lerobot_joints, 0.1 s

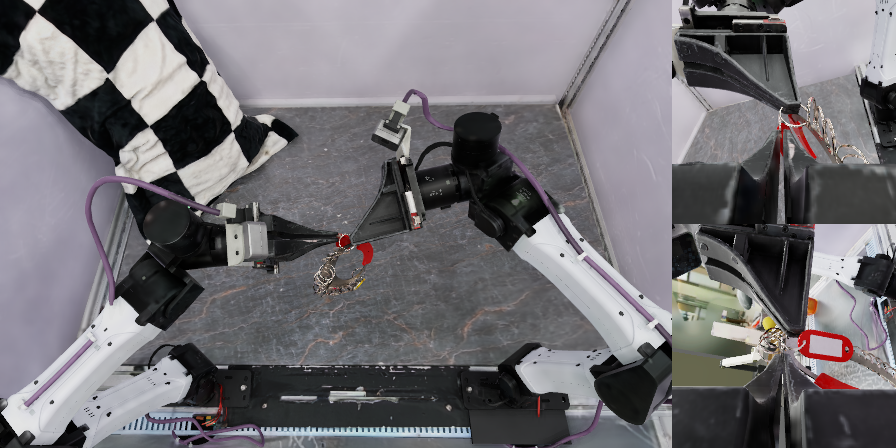R joints 35 73 75 -15 -67 54, 138 -1 401, -22 97 -7, 42 3 -91, 1. L joints -40 46 52 4 46 14, 134 40 398, 5 -99 12, -93 -9 -36, 2. Camera -164 9 963, 49 3 -87, 1 -100 -3
{"right_j1.pos": 35.2, "right_j2.pos": 72.5, "right_j3.pos": 74.9, "right_j4.pos": -14.6, "right_j5.pos": -66.5, "right_j6.pos": 54.0, "right_grip.pos": 2, "left_j1.pos": -40.1, "left_j2.pos": 46.0, "left_j3.pos": 51.9, "left_j4.pos": 3.9, "left_j5.pos": 46.1, "left_j6.pos": 14.3, "left_grip.pos": 2}

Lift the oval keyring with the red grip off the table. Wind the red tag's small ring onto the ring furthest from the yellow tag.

{"right_j1.pos": 34.4, "right_j2.pos": 73.5, "right_j3.pos": 75.1, "right_j4.pos": -14.2, "right_j5.pos": -66.3, "right_j6.pos": 54.5, "right_grip.pos": 0, "left_j1.pos": -40.1, "left_j2.pos": 46.5, "left_j3.pos": 53.1, "left_j4.pos": 4.6, "left_j5.pos": 45.6, "left_j6.pos": 14.8, "left_grip.pos": 0}
